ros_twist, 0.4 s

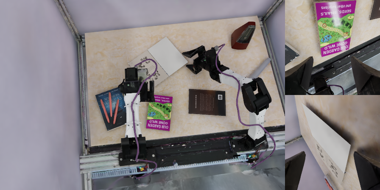R 518 -43 51, 70 40 -59, -52 -29 -81, 89. L 274 229 177, 15 -40 -90, -20 -91 37, 72. Camera -29 285 1370, 26 -3 -96, -11 -99 0

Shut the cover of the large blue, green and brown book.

right_twist: {linear: {x: 0.001, y: 0.002, z: 0.000}, angular: {x: 0.00, y: 0.00, z: 0.00}}
right_gripper: {position: 0.089}
left_twist: {linear: {x: 0.000, y: 0.000, z: 0.000}, angular: {x: 0.00, y: 0.00, z: 0.00}}
left_gripper: {position: 0.072}
